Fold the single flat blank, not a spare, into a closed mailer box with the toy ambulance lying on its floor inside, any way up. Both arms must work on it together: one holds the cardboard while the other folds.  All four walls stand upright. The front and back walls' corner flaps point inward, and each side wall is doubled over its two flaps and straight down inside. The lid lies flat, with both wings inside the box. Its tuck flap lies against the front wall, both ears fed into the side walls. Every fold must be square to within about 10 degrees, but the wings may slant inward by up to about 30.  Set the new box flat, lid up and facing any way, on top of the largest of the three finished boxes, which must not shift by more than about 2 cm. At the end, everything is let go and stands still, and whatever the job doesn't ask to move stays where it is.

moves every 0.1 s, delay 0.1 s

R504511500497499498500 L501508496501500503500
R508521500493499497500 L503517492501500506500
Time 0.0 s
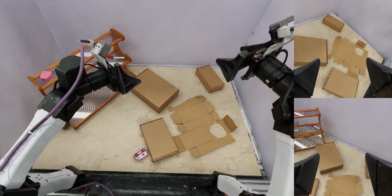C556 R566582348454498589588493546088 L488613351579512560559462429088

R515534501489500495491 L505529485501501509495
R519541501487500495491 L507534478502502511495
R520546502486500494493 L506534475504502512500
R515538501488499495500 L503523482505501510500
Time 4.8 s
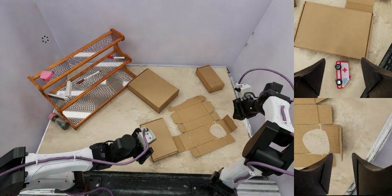C556 R619688354481587546594504533038 L503691312571554545553500415067

R502504500
R502503500
R502503500
R502503500
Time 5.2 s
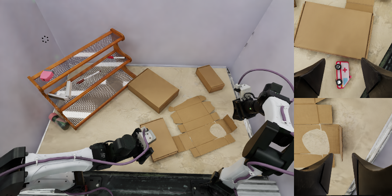C556 R619689353481587546594504533038 L503691312571554545553500415067

R501503500
R501503499
R501502499
hold
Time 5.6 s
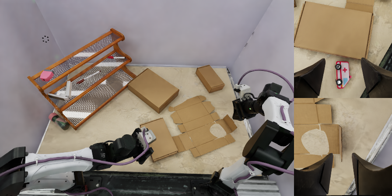C556 R619690353481587546594504533038 L503691312571554545553500415067

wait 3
R500503502 L500503500
R500507503501500500500 L501506501500499498500
R498515503 L500517500500497498500
R496521503 L500526500501496497500
R496519503 L501530500501496497500
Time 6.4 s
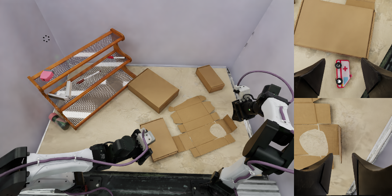C556 R619693353481587545594504533038 L502694311570555545553501415067

R497513505 L503527501501497496500
R499511506 L507518503501497494500
R499511507 L510512504501497493500
R498510505 L510504504501498493500
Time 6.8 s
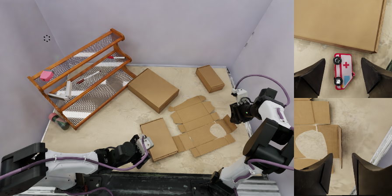C556 R619698353481587546594503533038 L500706310568558545554502416067

R498512504 L508502503501498494500
R498511504 L507500502501498495500
R497512504 L506502502500498496500
R497508503 L504503501
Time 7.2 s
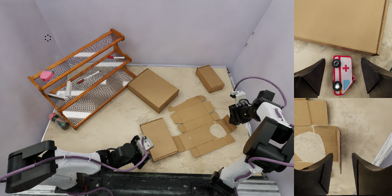C556 R619702353481587546594503533038 L501709311569556546555502416067

R497507503 L503501501
R497506503 L503499501
R496507503 L503499501
R496508502 L503500501499498498500
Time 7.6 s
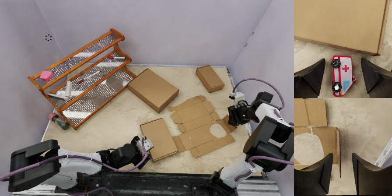C556 R619705353481587546594503533038 L501709311569555546555502416067

R496507502500500501500 L503500501
R496505501 L502500501
R496502502 L503499501
R496501501 L503499501
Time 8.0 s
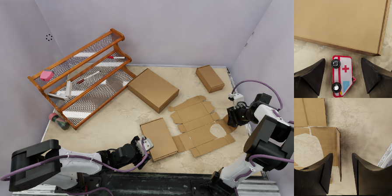C556 R619707353481587546594503533038 L501710311569555546555501417067

R496500502 L503498501
R496500502 L502498500
R496499502 L502497501
R496499502 L502497501
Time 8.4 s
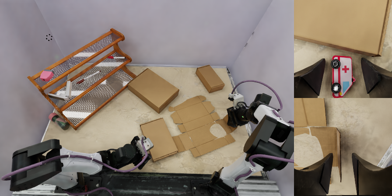C556 R619707353481587546594503533038 L501710311569555547556500417067

R496500501 L502497501
R496500501 L502497501
R496500501 L502498501
R497499501 L502498501
R499499500 L502498501
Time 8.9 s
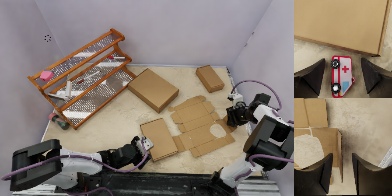C556 R619707353481587546594503533038 L501710311569555547556500417067

L502498501
L502498501
L501498501
hold
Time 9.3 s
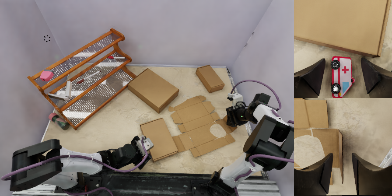C556 R618707353481587546594503533038 L501710311569555547556500417067

hold
hold
R500499500499500501491 L500500500500501501491
R500499500499500500491 L500500500500501501491
R500499500500500500493 L500500500500501501493
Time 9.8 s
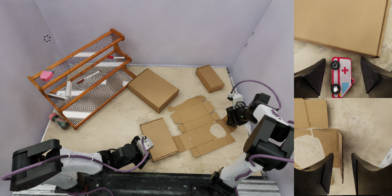C556 R618707353481587546594503533033 L502709311569555547556500417062

L499501499
L498502498
L498502498
R500499500500500500482 L499502498500501501482
R500499500500500500482 L499501498500501501482
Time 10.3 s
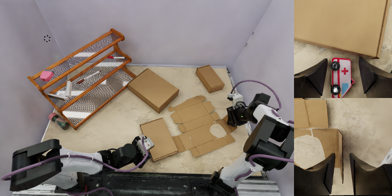C556 R618707353481587546594503533027 L502709311569555547556500417056

R500499500500500500486 L499501499500501500486
hold
hold
hold
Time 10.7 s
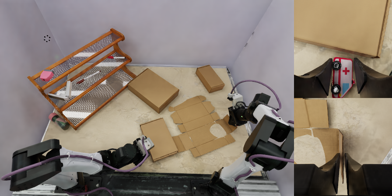C556 R618707353481587546594504533011 L502709311569555547556500417040

hold
R500499501500500500488 L500500499500500500482
R500499501500500500488 L500500499500500500482
R500499501500500500494 L500500499500499500485
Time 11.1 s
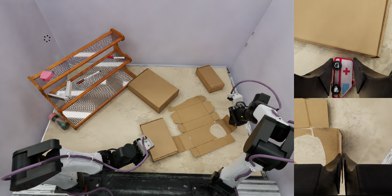C556 R618707353480587545594504533003 L502709311569555547556501417037

L499500500500499500486
L499500500500499500486
hold
hold
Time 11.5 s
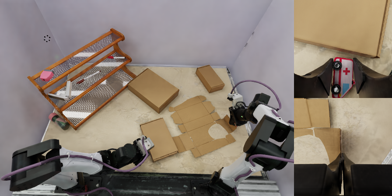C556 R618707353480587545594504533001 L502709311569555547556500417037

hold
R501500501 L498502499
R501501502 L498503499
R501502501 L497499499499500502490
R501503501 L496495498
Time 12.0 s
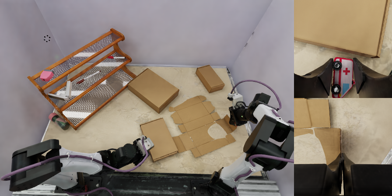C556 R618707353480587545594504533001 L502709311569555547556501417037

R501503501 L496486498498500503490
R501503501 L497479499498500503490
R501503501 L500468500
R501503501 L503460501499500501490
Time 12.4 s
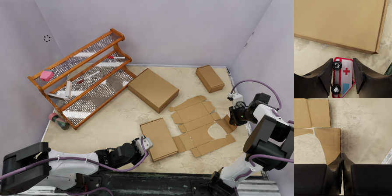C556 R618707353480587545594504533001 L500705310568556547556501417037

R501503501 L508463502499501500490
R501502501 L512469502500502500490
L523484506499504501490
L534493509499506501490
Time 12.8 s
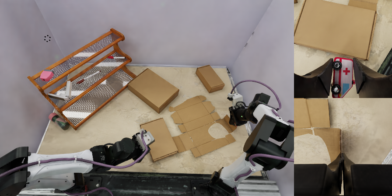C556 R618707353480587545594504533001 L503692312570553547556500417037

L537498510499507501490
L542500512500508501490
L546494515501509499490
L547490518502508497490
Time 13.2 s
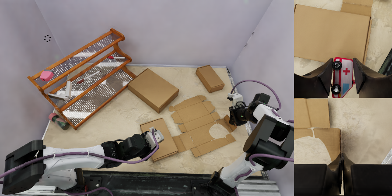C556 R618707354481587546594504533001 L512694313570558542551501414037

L549490520502508496490
R499501499 L548492520502508497490
R499501499 L545493519501508497490
R499501499 L547493520501508497490
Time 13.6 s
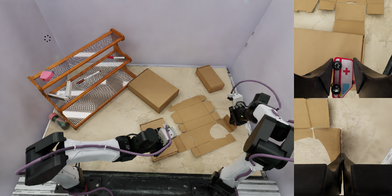C556 R619707354481587546594504533001 L525694316573558537545500411037

R499501499 L547495520501508498490
R499501499 L544495519501507498490
R499501499 L544500519501506499490
R499501498 L541504519500506500490
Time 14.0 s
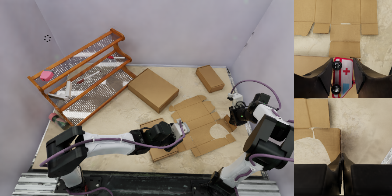C556 R619707354481587546594504533001 L539692321576556533539500408037

R499501498 L536505518500505501490
L537508520500503501490
R499501498 L536511521
L531510519
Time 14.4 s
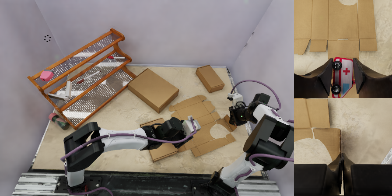C556 R619708354481587546594503533001 L551693325578555530536500407037

L533513519
L533515518
L530511517
L532513518499501502490
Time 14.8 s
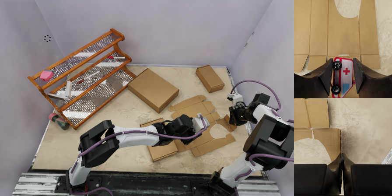C556 R619708354481587546594503533001 L561695329578555530536500407037

L533516517499501503490
L530513516
L529516515
L524519513498501504490
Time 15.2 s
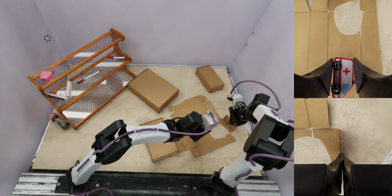C556 R618708354481587546594503533001 L572698333578555530536500407037

L527515514499501503490
L519513511
L513514508499501503490
L511513507
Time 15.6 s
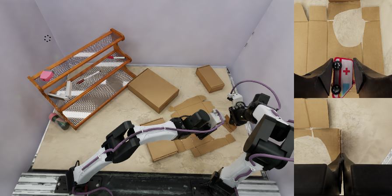C556 R618708354481587546594504533001 L580700337577556530536500407037

L514510508
L513510508
L509511507
L508511506
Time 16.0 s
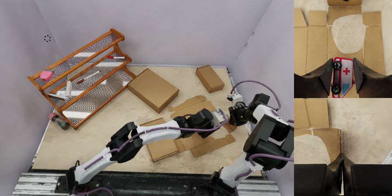C556 R618708353481587546594504533001 L583701338577556530536500407037

L506510506499501501490
L507508506500501500490
L507507506
L506505505
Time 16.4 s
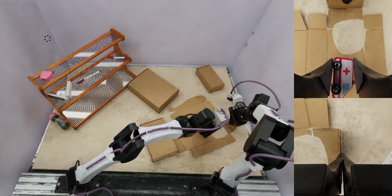C556 R618708353480587545594504533001 L585701339577556530537500407037

L504506504
L501507503
L501507503
L501507503
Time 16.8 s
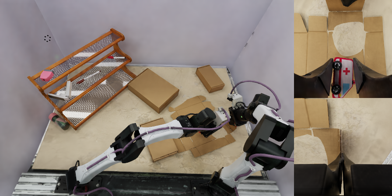C556 R618708353480587545594504533001 L587701340577556530537500407037

L501506503
L501506502
L501505501
L501502501
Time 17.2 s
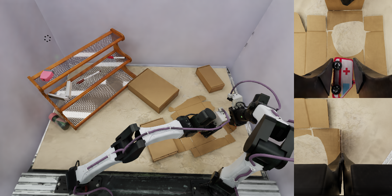C556 R618708353480587545594504533001 L587703339577556530536500407037

hold
L500497502
L500498502
hold
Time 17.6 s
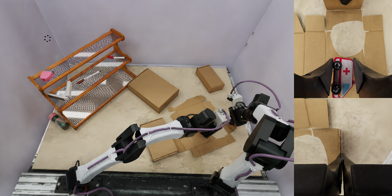C556 R618708353480587545594504533001 L587703339577556529535500406037

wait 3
L501502501500499499490
L502505501
L504510502
L506516502
L506519502
L505518501
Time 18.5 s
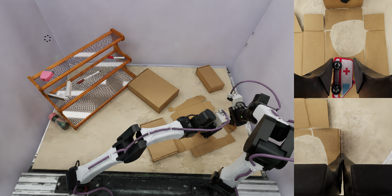C556 R618708353480587545594504533001 L588705339577557529535500406037

L504510501
L504506501501499497490
L502508500
L501509499
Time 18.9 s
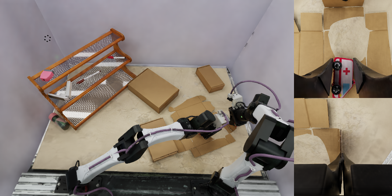C556 R618708353480587545594504533001 L589708340578556529535500406037

L500511499
L499511499
L499511498
L499510499
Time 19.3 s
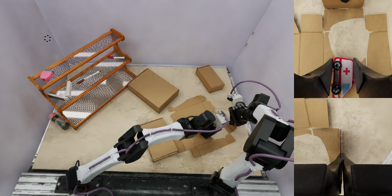C556 R618708353480587545594504533001 L589708340578555529535500406037

L499509499
L499506499
L499506498
L498506498499500502514
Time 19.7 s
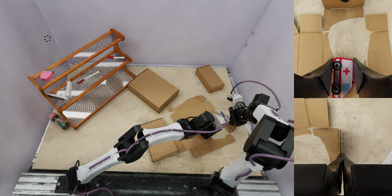C556 R618708353480587545594504533001 L589709340579554529535500406037

L497506497499500502510
L497506497499500502508
L498505497
hold
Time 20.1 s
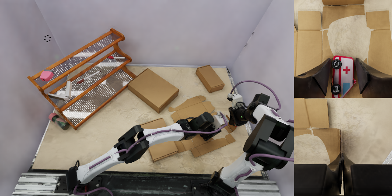C556 R618708353480587545594504533001 L589711340578555529535500406046

hold
hold
L499499500500500501515
L499499500500500501515
L498496499500500500511
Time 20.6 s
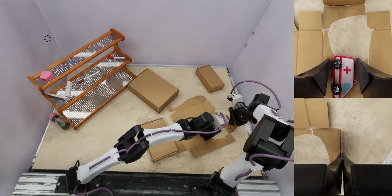C556 R618708353480587545594504533001 L589711340578555530536501407054

L496493498
L490483495
L484472492
L478462489
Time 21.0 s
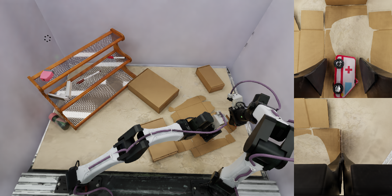C556 R618708353480587545594504533001 L588711340578555531536501407061

L478452490
L486448494501499497500
L494445498501498493500
L499450498499492490500
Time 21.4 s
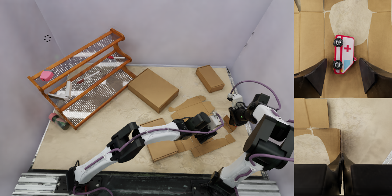C556 R618708353480587545594504533001 L580708337574561529536500407061

L497461495496487489500
L494468491493481488495
L496467488492477486495
L498462487492475484494
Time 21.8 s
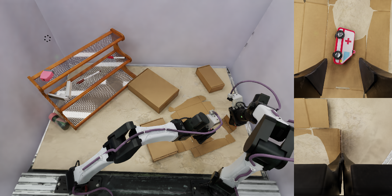C556 R618708353480587545594504533001 L576708335570563533546494412058

L500456488492474482500
L499455491493473481495
L498456492493473481500
L497460493492472482495
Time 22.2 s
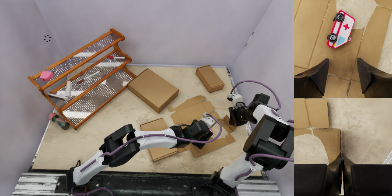C556 R618708353480587545594504533001 L572708329565564541564483425052

L497463492492472482500
L496465491492472483495
L493467489491472484500
L491468489491472485495
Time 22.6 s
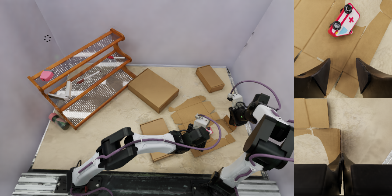C556 R618708353480587545594504533001 L569707324559564549578470445047

L489470489491472486500
L487472489491472487500
L486474488490472487500
L485476488490472488495
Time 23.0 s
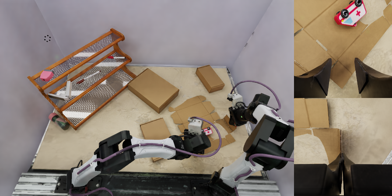C556 R618708353480587545594504533001 L566706320551566555586460468043

L484477488490472488495
L484477488490472488493
L484477489491472489500
L487476493494478491500
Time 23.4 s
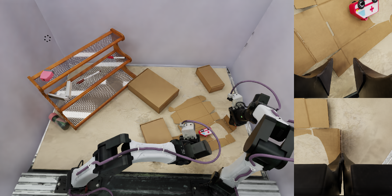C556 R618708353480587545594504533001 L562707314542570558588452495037

L489475494496480491500
L493472496497483491500
L495470497498484490500
L497468498499486491500
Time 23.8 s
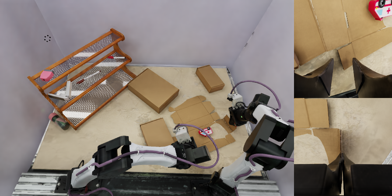C556 R618708353480587545594504533001 L558709311533575558586451514035

L499466498499487491500
L500465497499487490500
L501466497500489491500
L502468499502492492500
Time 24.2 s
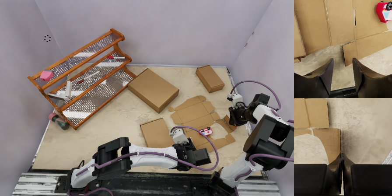C556 R618708353480587545594504533001 L557708309529577557583450525035

L504467501503495493495
L505467504504497493500
L505467505505498494500
L505467505505498494500
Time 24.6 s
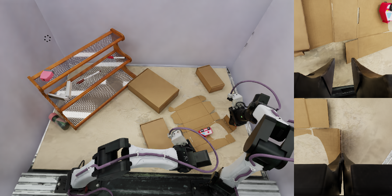C556 R618708353480587545594504533001 L556708308527578557581449530031

L505468505505498494500
L505470504504499494500
L504477503503499496500
L502490501
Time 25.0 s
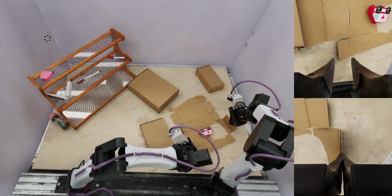C556 R618708353480587545594504533001 L557701309530574559578445530031

L500503500
L497511499
L497512498
L497511499
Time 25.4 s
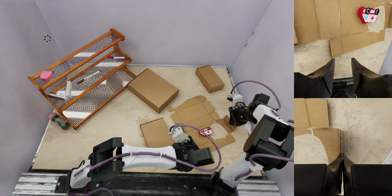C556 R618708353480587545594504533001 L558697309532573561576442529031

L498511499
L498511499
L498510499
L498510499
L498510499
L499509499
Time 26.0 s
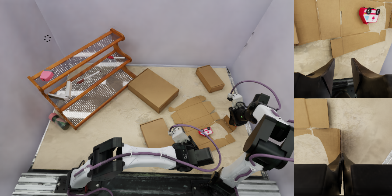C556 R618708353480587545594504533001 L558698309531573561577443529031

L499506499
L499503499
hold
hold
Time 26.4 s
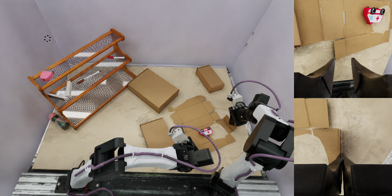C556 R618708353480587545594504533001 L557700309530574561578444529031

L501498499
L501498500
L501498500
L501498499
L501498500
L501498500
L501498500
L501498500
L502501499
L504503499500500498500
L505511499
L507518498
L507523498
